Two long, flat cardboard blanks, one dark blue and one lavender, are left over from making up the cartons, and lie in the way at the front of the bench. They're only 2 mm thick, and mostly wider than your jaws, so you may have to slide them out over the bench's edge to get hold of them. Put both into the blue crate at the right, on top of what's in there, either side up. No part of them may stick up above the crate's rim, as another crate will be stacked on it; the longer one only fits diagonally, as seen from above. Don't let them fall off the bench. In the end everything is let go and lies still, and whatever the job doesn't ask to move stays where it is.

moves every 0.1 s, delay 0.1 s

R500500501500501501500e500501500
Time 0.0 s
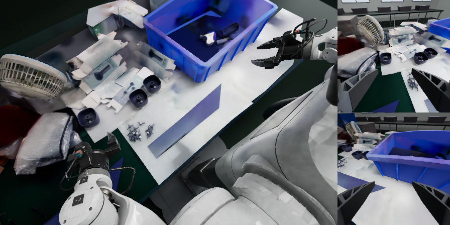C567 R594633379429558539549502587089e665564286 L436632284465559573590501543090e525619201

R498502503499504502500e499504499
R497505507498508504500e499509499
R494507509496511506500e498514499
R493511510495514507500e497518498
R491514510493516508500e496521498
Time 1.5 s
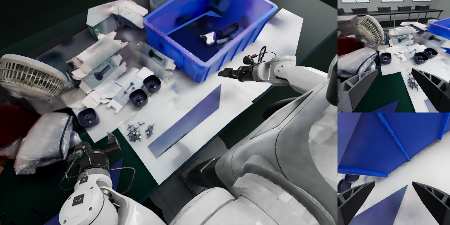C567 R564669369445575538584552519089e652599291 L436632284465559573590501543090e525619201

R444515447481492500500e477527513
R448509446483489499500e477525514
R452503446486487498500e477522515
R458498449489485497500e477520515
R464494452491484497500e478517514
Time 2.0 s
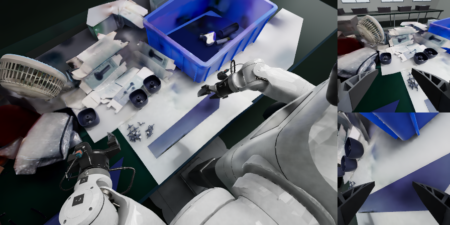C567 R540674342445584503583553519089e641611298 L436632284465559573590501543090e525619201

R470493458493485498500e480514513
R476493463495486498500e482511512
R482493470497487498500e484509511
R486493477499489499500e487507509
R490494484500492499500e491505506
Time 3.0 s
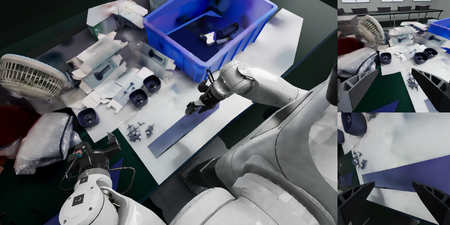C567 R528671322452586481577551538089e630617305 L436632284465559573590501543090e525619201

hold
R498501501500499499460
R497503502500497498460
R494506505501496497460e493497529
R493509507502495495460e491496535
R495511509503493494460
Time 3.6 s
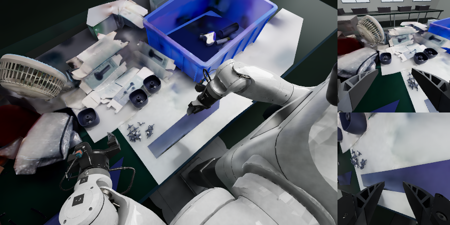C567 R526672323456587480577549541036e628617311 L436632284465559573590501543090e525619201

R493510507503493495473
R492509507502494496492e486496527
R492508506502495496500e487493530
R499507507502496496500
R498506504501497497500
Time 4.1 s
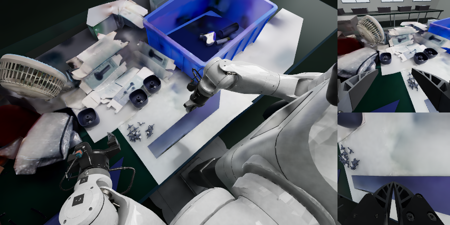C567 R522676326466591479575540552000e621616325 L436632284465559573590501543090e525619201

R497507505502496496500
R495506504502496497500e489493521
R494505504501497498500e491490524
R499507507502496496500
R498506505501497497500
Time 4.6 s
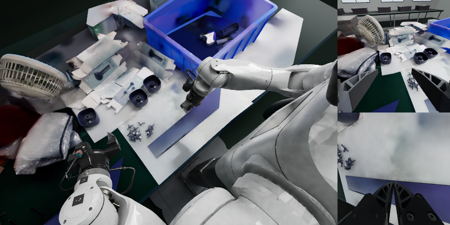C567 R520679329472594480574535558000e616614332 L436632284465559573590501543090e525619201

R496504503501498498500
R497504503501498498500e493492515
R498504502e494490517
R501506505501498498500
R500505503
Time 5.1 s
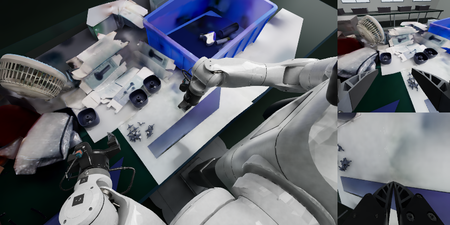C567 R519681330475595480572532561000e612612336 L436632284465559573590501543090e525619201

R498504502501499499500
R499503501e495494509
R499503501e496493511
R502505503
R501506502
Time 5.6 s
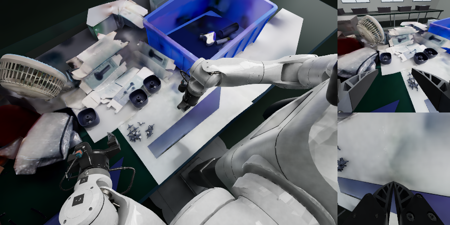C567 R518683330476595480572531562000e611611339 L436632284465559573590501543090e525619201

R501504502
R501503501e498495507
R501504500e497494508
R502505502
R501504502
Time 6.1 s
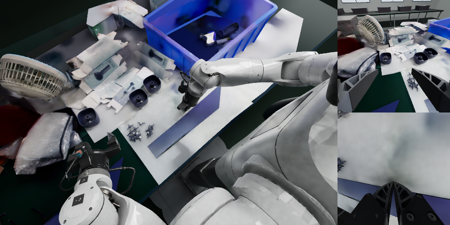C567 R518684330476595480571532562000e611609341 L436632284465559573590501543090e525619201

R502504502
R502504502
R502504501
R503504501
R503504501
R503504501
R503504501
R503504501
R503504501
R503504501
R503504501
R503504501
R503504501
R507503497499500500500
R512503493497500501500
R515503490496500502500
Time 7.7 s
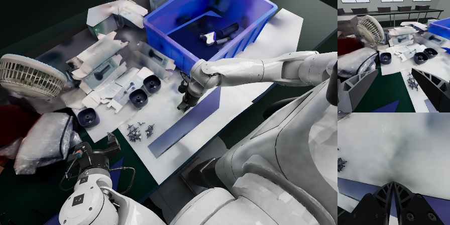C567 R518684329474594479571534562000e612609341 L436632284465559573590501543090e525619201

R515502490497501503500
R515502490497501502500
R513501491497500502500e514491503
R512501492497500502500e514490504
R514502491497500502500
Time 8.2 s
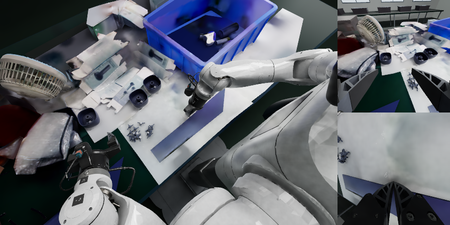C567 R524684324468591473569542559000e621606340 L436632284465559573590501543090e525619201

R513502490497500503500
R513502490497500503500
R514502491497501503500
R512502492497501502500
R513502492
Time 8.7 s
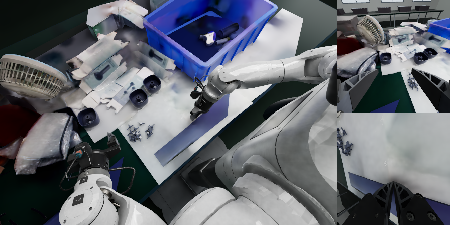C567 R529684319462587468566550556000e628602340 L436632284465559573590501543090e525619201

R513502491499500501500
R514502490
R514502489499500500500
R514502489499500501500
R512502491
